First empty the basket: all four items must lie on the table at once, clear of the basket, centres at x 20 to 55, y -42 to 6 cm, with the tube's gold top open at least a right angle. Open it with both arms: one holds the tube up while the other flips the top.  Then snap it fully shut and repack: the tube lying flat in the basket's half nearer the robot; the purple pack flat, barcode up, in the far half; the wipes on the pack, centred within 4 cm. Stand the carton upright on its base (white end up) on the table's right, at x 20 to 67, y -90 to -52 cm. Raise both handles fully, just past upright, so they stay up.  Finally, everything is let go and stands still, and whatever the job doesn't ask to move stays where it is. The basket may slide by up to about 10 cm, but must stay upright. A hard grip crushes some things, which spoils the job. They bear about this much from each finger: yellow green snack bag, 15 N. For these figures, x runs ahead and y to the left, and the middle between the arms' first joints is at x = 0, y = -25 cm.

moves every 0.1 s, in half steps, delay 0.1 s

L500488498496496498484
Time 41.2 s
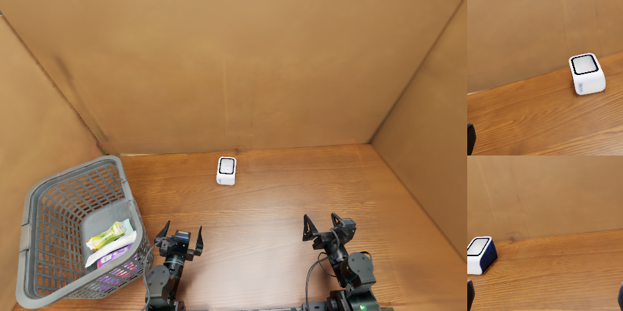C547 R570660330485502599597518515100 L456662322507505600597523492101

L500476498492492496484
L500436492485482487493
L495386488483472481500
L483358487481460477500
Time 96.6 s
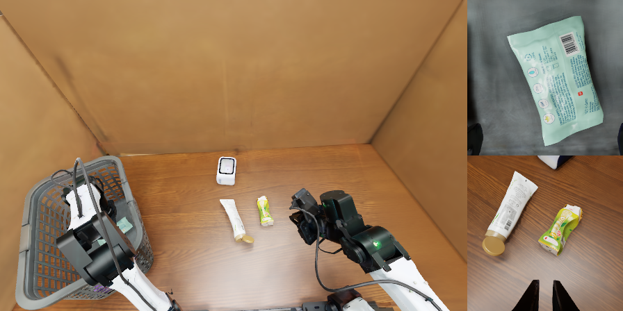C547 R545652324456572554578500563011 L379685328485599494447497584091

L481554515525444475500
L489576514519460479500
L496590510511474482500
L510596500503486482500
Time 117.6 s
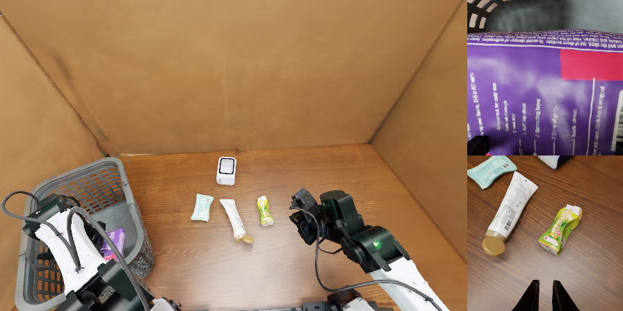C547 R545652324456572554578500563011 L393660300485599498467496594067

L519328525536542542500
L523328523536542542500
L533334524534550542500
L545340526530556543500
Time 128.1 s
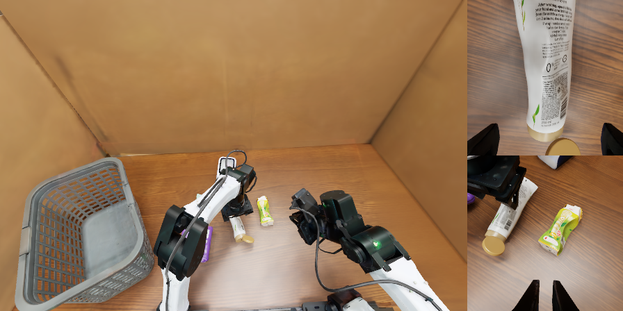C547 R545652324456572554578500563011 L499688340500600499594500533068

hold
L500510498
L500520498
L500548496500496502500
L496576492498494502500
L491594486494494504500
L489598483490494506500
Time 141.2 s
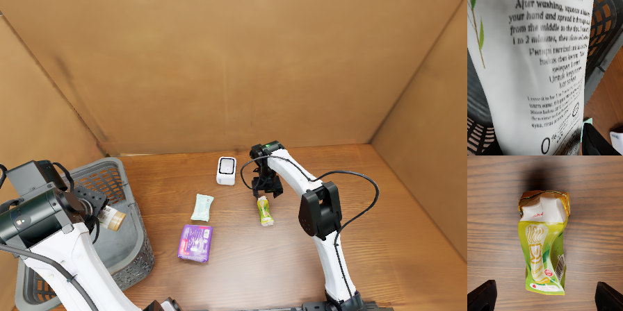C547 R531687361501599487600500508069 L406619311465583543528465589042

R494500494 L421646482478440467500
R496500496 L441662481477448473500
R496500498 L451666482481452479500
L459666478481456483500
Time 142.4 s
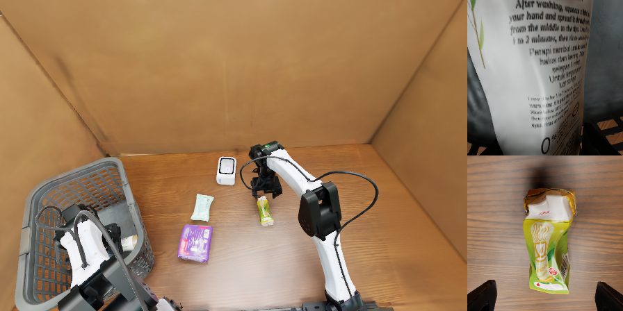C547 R530687361500599487600501508069 L397683308492599512458486590042

L479602475477478489500
L477586479482488499500
L492580468480490495500
L494564466480492497500
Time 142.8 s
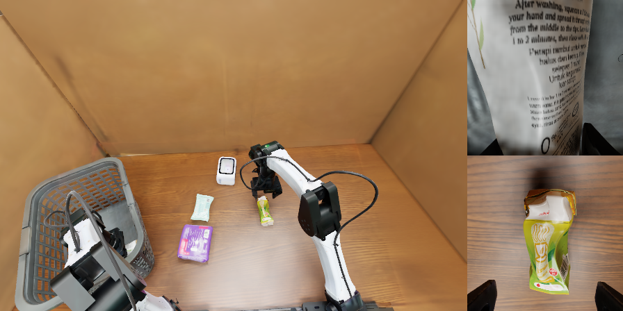C547 R530687361500599487600501508069 L396693308499600506450494586042

L492554468482494499500
L492546468482494499500
L492542468482496499500
L492542468482496499500
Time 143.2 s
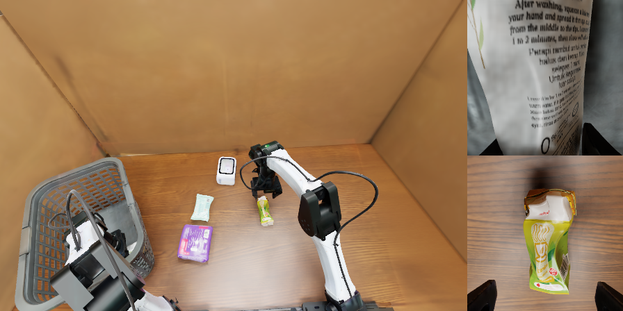C547 R530687361500599487600501508069 L396696308500600506449495586042

L490540467482496499500
L490540467482496499500
L491532472484496499500
L493518480488498501500
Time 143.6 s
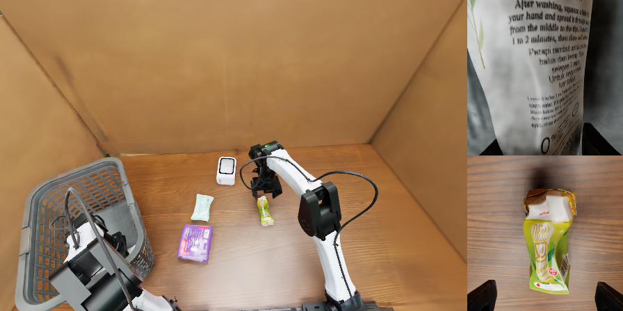C547 R530687361500599487600501508069 L396699306501600503448498585042

L495508488492498502500
L496506492
L498504494
L498504494
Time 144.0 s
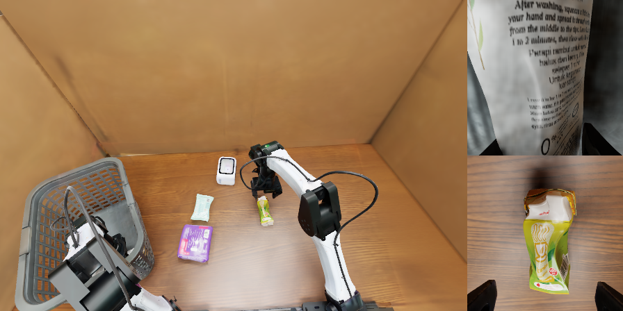C547 R530687361500599487600501508069 L396700305501600500448500585042

L498504494498500500520
L498502496498500500520
L500498498498500500511
L502490506
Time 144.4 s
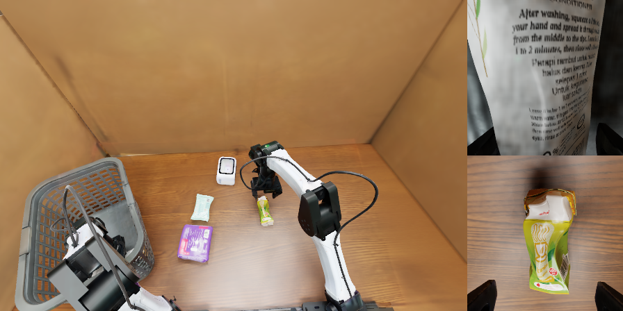C547 R530687361500599487600501508069 L395701303501600497447503585062

L502476508
L502464510
L497428514508502502500
L487394523512504509500
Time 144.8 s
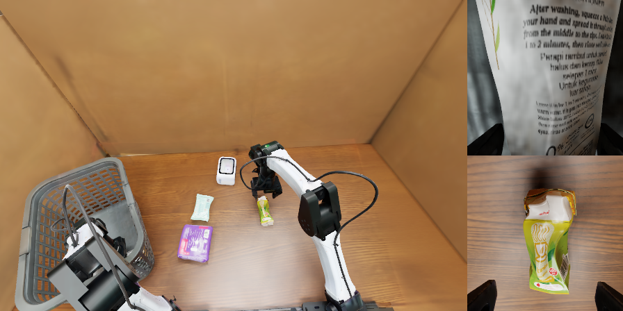C547 R530687361500599487600501508069 L397701301504600494447508585062

L472360535519514521500
L466340540525524529500
L474332537526538535539
L483330531526546539539
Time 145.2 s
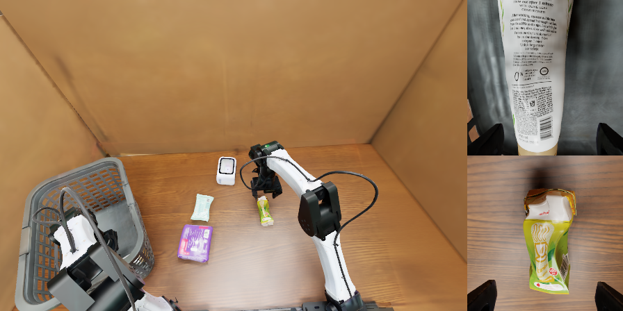C547 R530687361500599487600501508069 L394684303499600496450503587073

L497330526526552539517
L505328522524556539500
L513328519522558539500
L519330517522560539500
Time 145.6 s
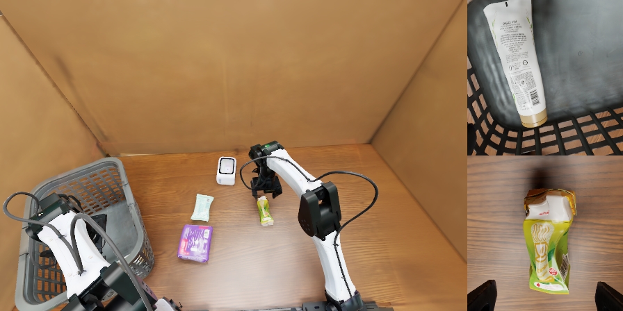C547 R530687361500599487600501508069 L393660304483598507470488595100

L533346522520564537500
L547360524518568535500
L567386531513572529500
L576402534511574525500
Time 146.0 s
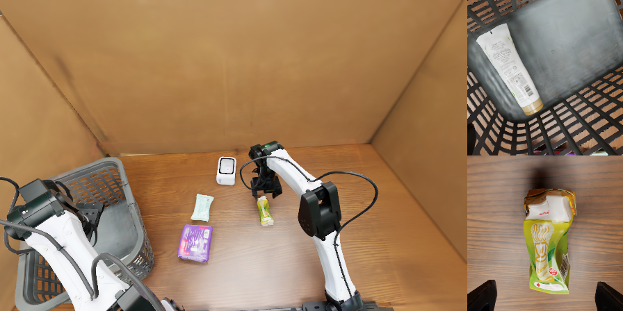C547 R530687361500599487600501508069 L396640305471594518498481598100

L588422536511576525500
L592434536515576525500
L600446535511574521500
L605460533505572516500
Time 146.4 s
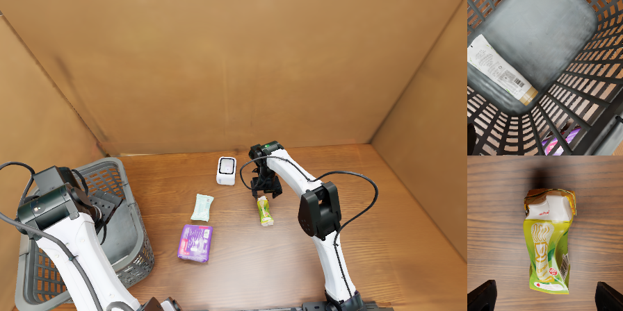C547 R530687361500599487600501508069 L407632310470591529534482592100

L606474535503572514500
L605478531505570514500
L603480525503568514500
L601480523501566512500
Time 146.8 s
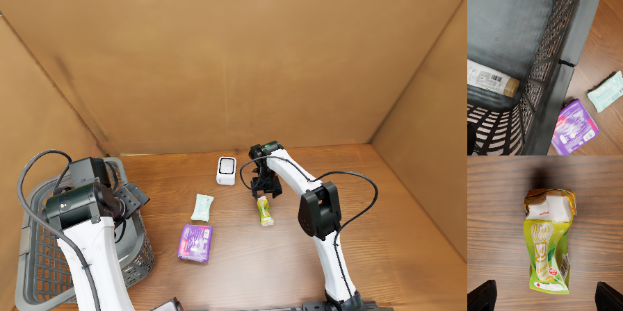C547 R530687361500599487600501508069 L423630317476590538565486575100

L597486523497564512500
L597490519496564510500
L593502518494564510500
L593510518494566510500
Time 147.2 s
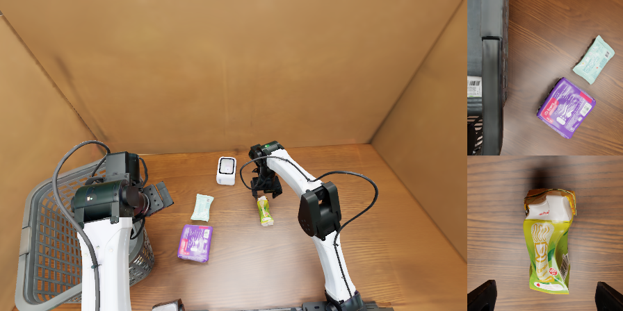C547 R530687361500599487600501508069 L438631321485590540586493550100

L590534510490566508500
L588560502482566505500
L572590491480558503500
L559606483482550499500
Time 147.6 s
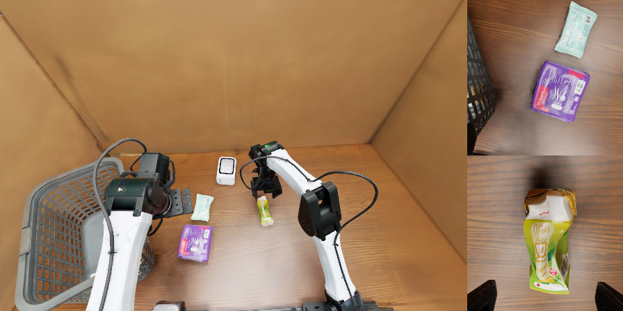C547 R530687361500599487600501508069 L451640323492594534598500522100

L545614470488540495500
L540608464498536494500
L538598464504532492500
L536596468504530490500
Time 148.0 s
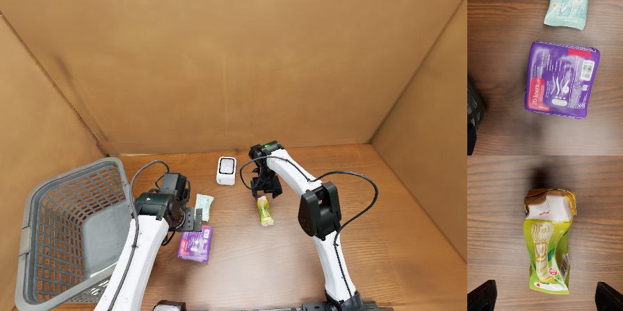C547 R530687361500599487600501508069 L455663320494597525600504506100

L533580478504524490500
L529566485504520490500
L528538493506516490500
L526520495506514490500
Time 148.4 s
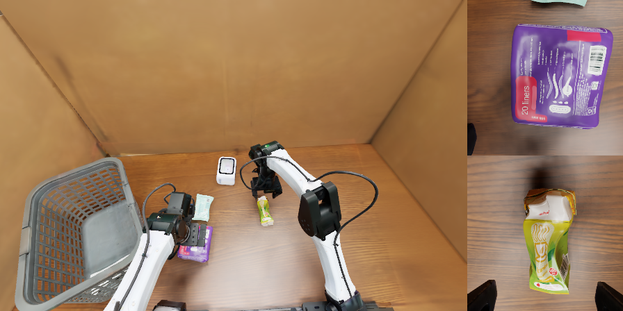C547 R530687361500599487600501508069 L456679317496597524600504500100

L526500499508512490500
L526490501508512490500
L526484503508512490500
L524482503508512490500
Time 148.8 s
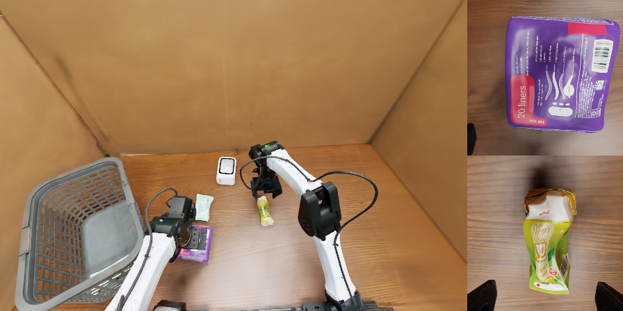C547 R530687361500599487600501508069 L456683316496597524600504499100

L524482503508512490500
L526482503508512490500
L522486503508510492500
L514492503506506494500
L506496502
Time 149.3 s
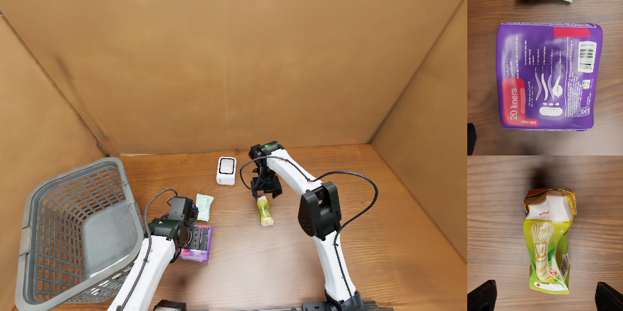C547 R530687361500599487600501508069 L459681316501596527600501495100

hold
hold
hold
hold
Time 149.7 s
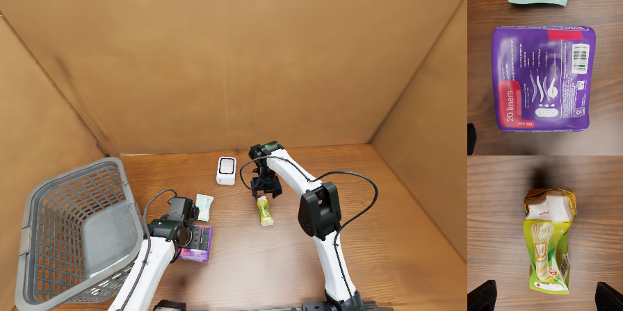C547 R530687361500599487600501508069 L460680317502596528600500494100

R500510498 L498514502
R500520498498498500500 L496526506
R504546492492496498500 L492558508498502502500
R504574490490496496500 L489584512
R507594484488496493500 L490598504490502502500
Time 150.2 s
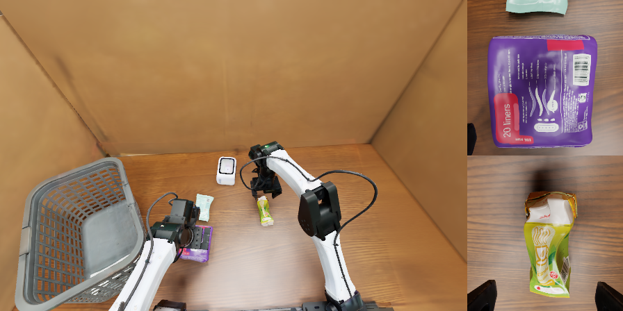C547 R529689361500599487600501509069 L460685319503595532600500492100

R509598478488496493500 L490594496490500502500
R507580478490496496500 L492580494492500500500
R507564478492496496500 L492572494492498500500
R507546482496498498500 L494558490490498500500
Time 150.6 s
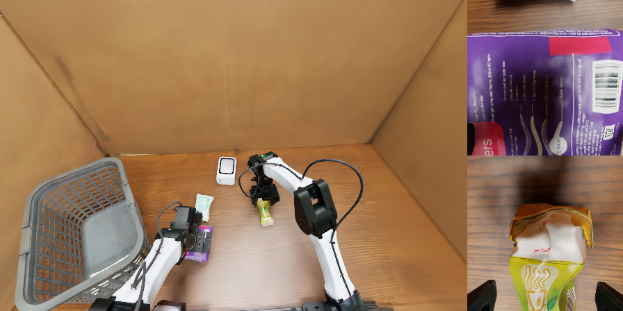C547 R530702360502599483600500510069 L459699321503595532600500491100

R507534484 L495552482488498499500
R505522484496498498495 L495538480488498499495
R505514488496498498495 L495530480488498499495
R504512490496498498495 L493526480488498499490
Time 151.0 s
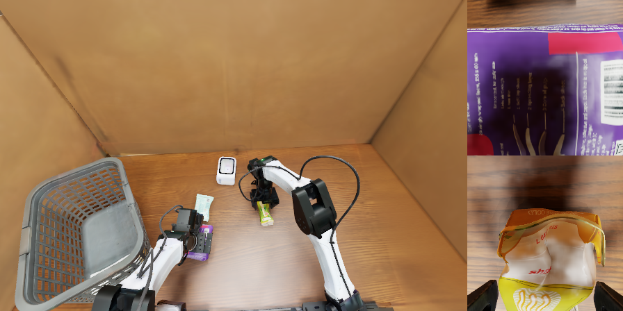C547 R530706359502598482599500510066 L460703322503594533600500491098

R504512490496498498495 L493526480486498499490
R504512490498498500495 L493526478486496501490
R504510492498498500495 L491526480486496501490
R504508490498500498495 L491524480488496501490
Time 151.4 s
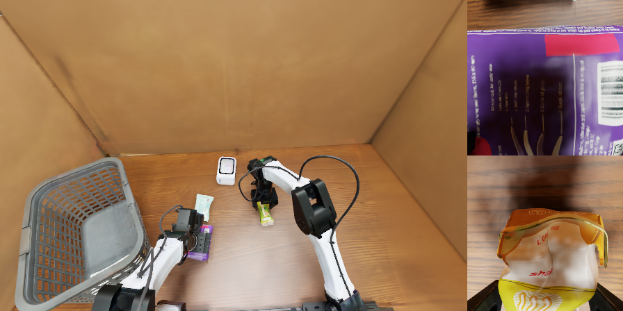C547 R530707358502598482599500511059 L460703322504594533599499490084

R502502496500500500495 L489524479488496501490
R502502496500500500495 L489524479488496503490
R500500500500500500495 L489526477486496503490
R500496502500500500495 L491526478486496501490
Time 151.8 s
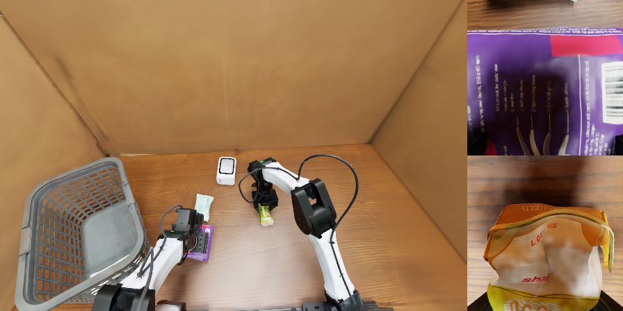C547 R531708357503598480599499511052 L460703323504594534600500490070

R498496502502500500495 L493526478486496501490
R498496504502500500495 L493526478486496501495
R498496502 L493526478486496501495
R500496502 L493526478486496501495
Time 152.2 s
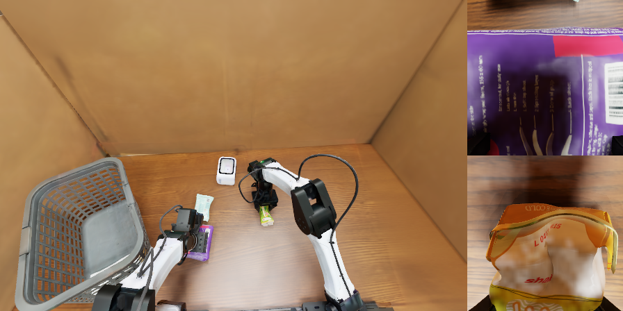C547 R530708357503598480599499511047 L459703323503594534600500490067

R500496502 L493526478486496501505
R500496502 L493526478486496501500
R500496502 L493526478486496501500
R500496502 L493526478486496501500
R500496502 L493526478486496501500
R500496502 L493526478486496501500
R500496502 L493526478486496501500
R500496502 L493526478486496501500
R500496502 L493526478486496501500
R500496502 L493526478486496501500
R500496502 L493526478486496501500
R500496502 L493526478486496501500
R500496502 L493526478486496501500
R500496502 L493526478486496501500
R500496502 L493526478486496501500
L493526478486496501500
L493526478486496501500
L493526478486496501500
L493526478486496501500
L493526478486496501500
L493526478486496501500
L493526478486496501500
L493526478486496501500
L493526478486496501500
L493526478486496501500
L493526478486496501500
R498486502502500502500 L495512480486496501500
R498476502506500502500 L495500482486496501500
R500444504514500503500 L496464492488496499500
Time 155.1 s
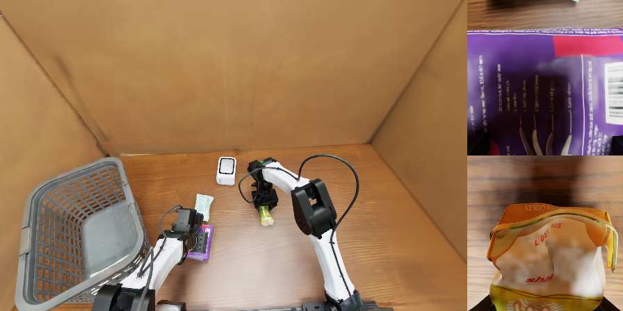C547 R530707358503598482599499511047 L459702323503594533600500490067

R502420502520500503500 L498434498490496500500
R524418503530502501500 L499396512
R544434506536506498500 L500362536510496498500
R568466511538508494500 L494342542518490499500
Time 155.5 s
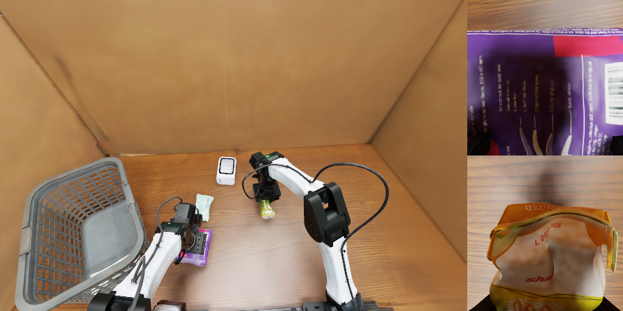C547 R530692360499600499599502512047 L459694318502598521599500490067

R583488514538510492500 L488342533520488499500
R599506517539512490500 L481346525520482499500
R607512517539512490500 L477346523520480499500
R605514515537510488500 L471344521524478499500
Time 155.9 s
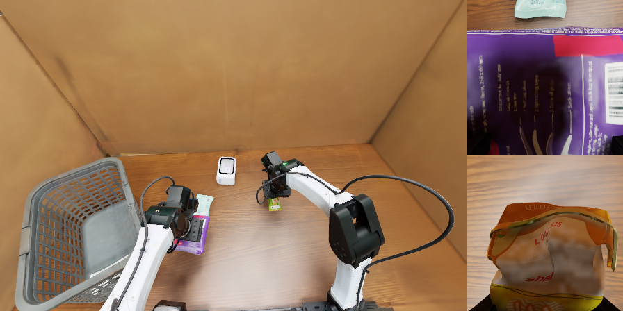C547 R540686365497596528600501507047 L459671320502596526600500492067

R604514513537510488500 L467344518530476499500
R601516515537510488500 L465346516534476502500
R602518513535508490500 L465346512536476502500
R602520511535508490500 L459346510534474502500
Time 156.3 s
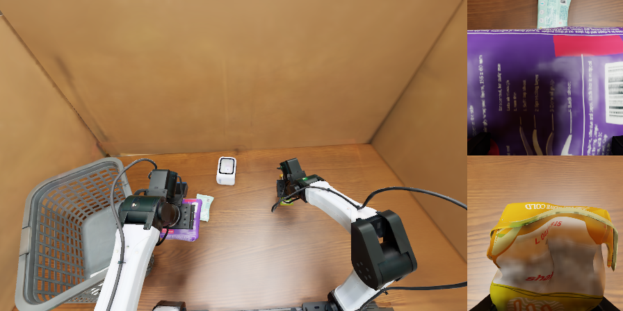C547 R554683371500583556600499501047 L456647322501592539600499500067

R600522509535508490500 L454348506534472502500
R596526507533508490500 L434362509532468506500
R594528506533508490500 L415378510528464507500
R592530506530506491500 L390408507522460509500
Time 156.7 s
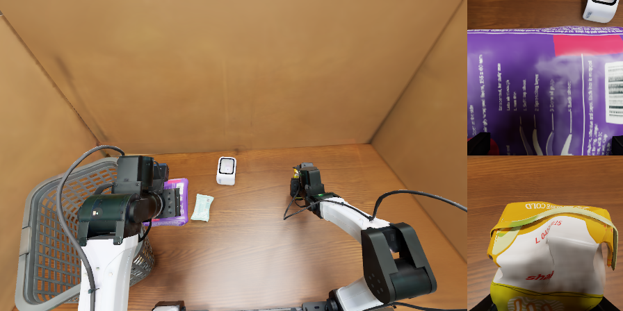C547 R568680377505562578600499495046 L449623323495583555599498512067

R588532504530506491500 L374428506521460513500
R584536506528504493500 L364456500505464512500
R578554508524502495500 L362472501494468508500
R574580507520500497500 L362486503492470506500
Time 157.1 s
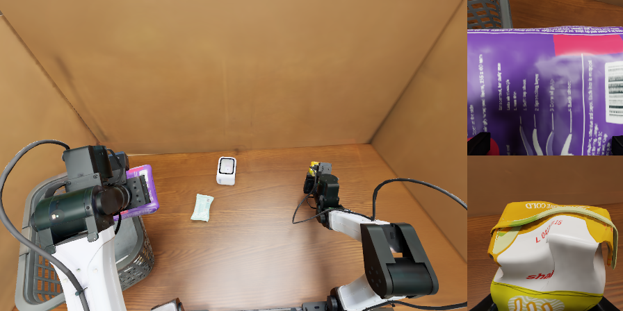C547 R584673382514533593599498486046 L427613323476578558593501536067

R568592507518500499500 L364492506496470506500
R544620498504496500500 L364494502500470508500
R520640491492494502500 L362494503504470510500
R503634486484492501500 L369518508496474502500
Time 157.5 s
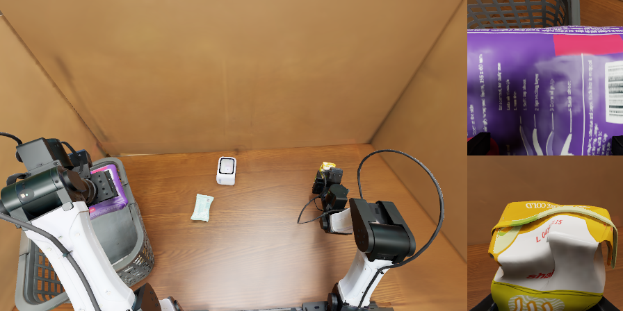C547 R596678386518512598598500482046 L404613323465580549584505553067

R497616484482494501500 L375542510490478496500
R499588484484496501500 L397574517486484491500
R501574484486496501500 L417594522486490489500
R501566484486496501500 L445616519485498485500
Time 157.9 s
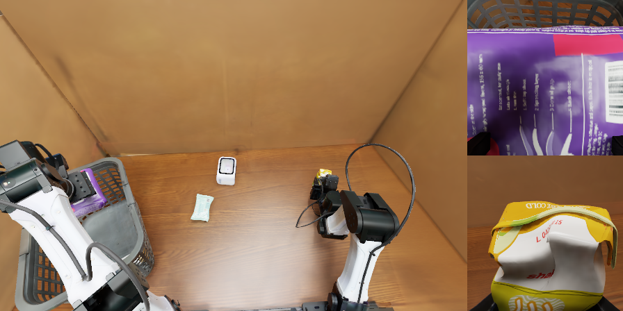C547 R596688386516514598599500484046 L385622326461583541578506562067

R499562484486496501500 L457634518481502481500
R501554486488496501500 L465642520479504477500
R501552486488498501500 L467642522481504477500
R501550486488498501500 L467642522487504481500
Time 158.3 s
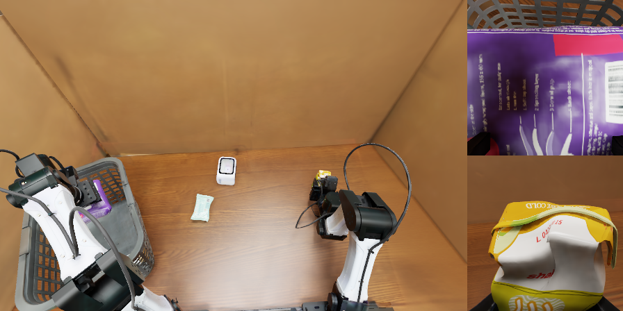C547 R595690386516514598599499484046 L379643331470589533579504561067

R501550486488498501500 L469642521491504486500
R501550486488498501500 L469640517493504488500
R501542486490498502500 L469642515491506488500
R500524490494498502500 L467642510491506488500
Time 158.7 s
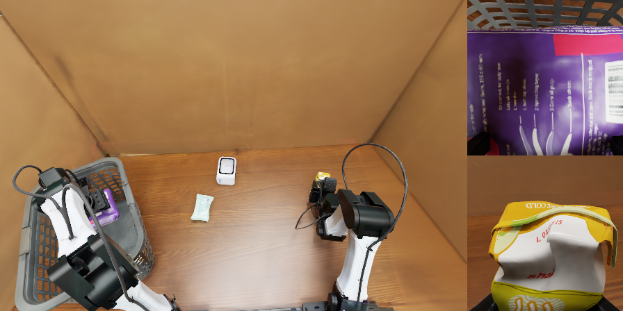C547 R595694385516518597599499484046 L374665336476592531582502558067

R500512494 L468642506491508486500
R500506496 L480626497493506488500
R500506496 L488610491494502492500
R500506498 L496578490496500494500
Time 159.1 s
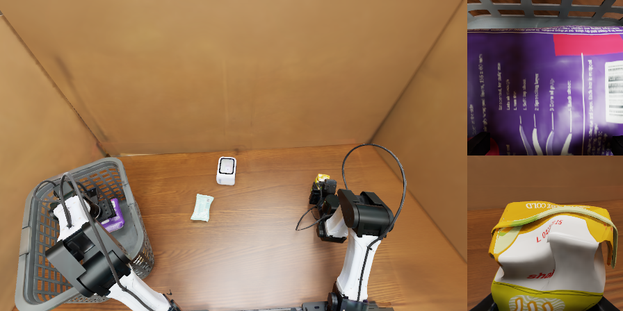C547 R596695384515519597599500485046 L370686338481594529584500555067

R500506498 L496558492496500494500
R500506498 L496542492
R500504498 L494534492
R500504498 L496528492
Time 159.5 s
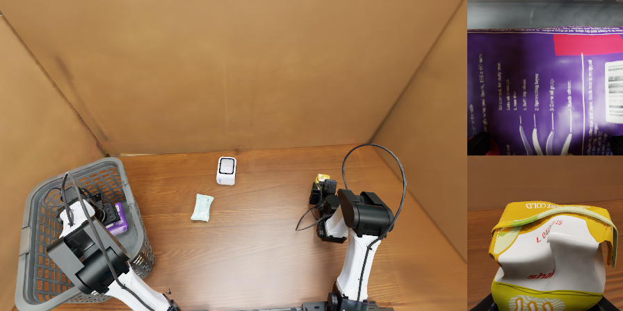C547 R596695384515519597599500485046 L370693338482594528584500554067

R500504498 L494522492
R500504498 L494522492
R500504498 L494520492
R500504498 L494520492
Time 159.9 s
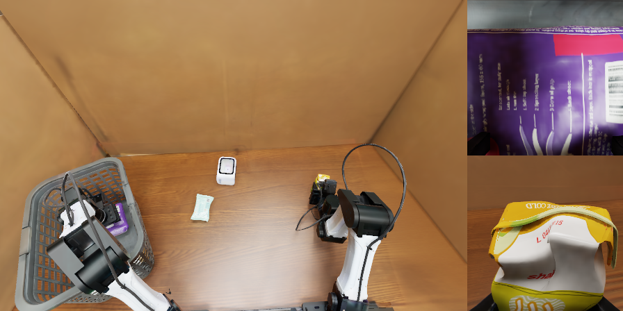C547 R596695384515519597599500485046 L370694338482594528584500553067

L496516492
R500504500 L496508496
hold
hold
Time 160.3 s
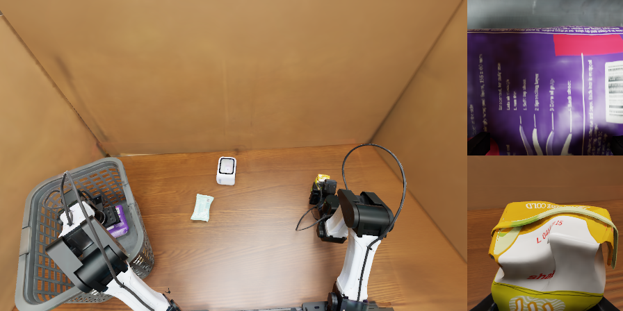C547 R596695384515519597599500485046 L370696337484595527584499554067

hold
R500504500498500500534 L500500500500498500525
R500502500498500500534 L500498500500498502525
R500492502502500500516 L500496498500498500513
R500484506 L500496496
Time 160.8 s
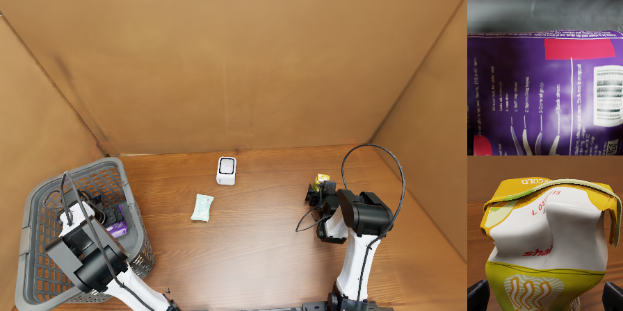C547 R595698383515522596599500485079 L370696338484594529584498554091

R500482498 L500484496
R498482490 L500470496
R496478466 L500436496
R492470450506500498500 L500408496
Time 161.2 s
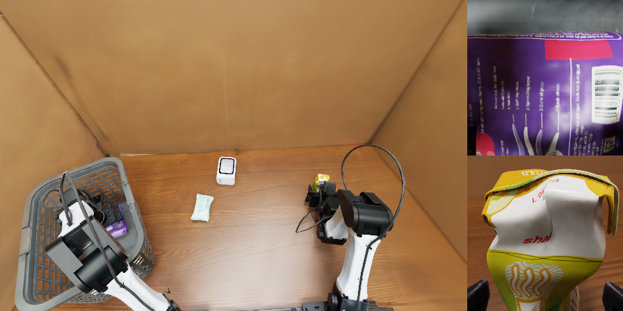C547 R595699381515523596599500485079 L370694338484595528584498554091

R491454439504500498500 L510378492504494508500
R489436439506500498500 L514350493509492516500
R489414439498500500500 L519320489515488523500
R489408437486500503500 L517304485517486527500
